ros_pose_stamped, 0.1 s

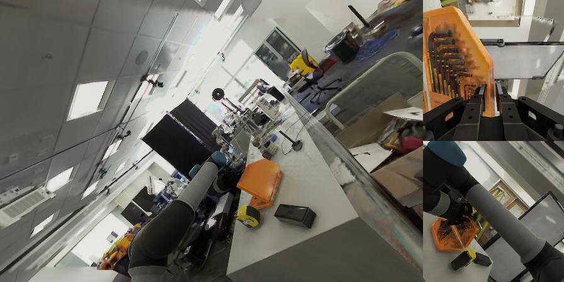R 677 188 141, 13 -99 0, -1 0 100, 14. Camera 295 -435 386, 54 84 -7, 52 -40 -75
pose: {position: {x: 0.6774, y: 0.1881, z: 0.1414}, orientation: {x: 0.705, y: 0.044, z: 0.048, w: 0.706}}
gripper: {position: 0.0139}

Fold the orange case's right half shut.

pose: {position: {x: 0.6766, y: 0.1894, z: 0.1470}, orientation: {x: 0.710, y: 0.042, z: 0.041, w: 0.702}}
gripper: {position: 0.0249}
